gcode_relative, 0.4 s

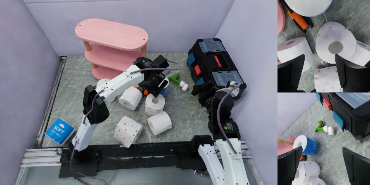R 239 -324 228, 92 -23 -30, -37 -78 -51, 87. L 288 -75 158, 26 -24 -93, -68 -73 -1, 67. Camera -155 12 860, 53 -3 -85, -4 -100 1

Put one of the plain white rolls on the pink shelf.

T2 G91 G1 X3.1 Y-8.1 Z-27.0 A-1.8 B-0.8 C0.3 S66.9
